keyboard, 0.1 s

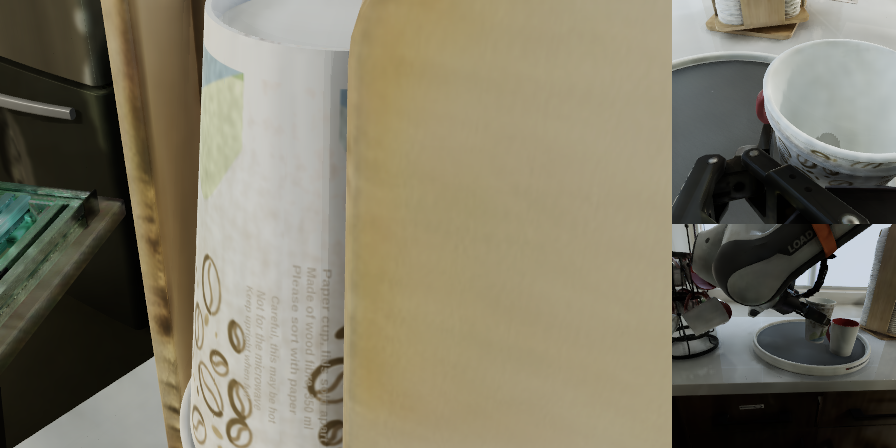R 129 332 730, -28 47 -84, -94 2 33, 80. Camera 483, 0 53 85, 100 0 0

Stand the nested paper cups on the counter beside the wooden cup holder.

> x1
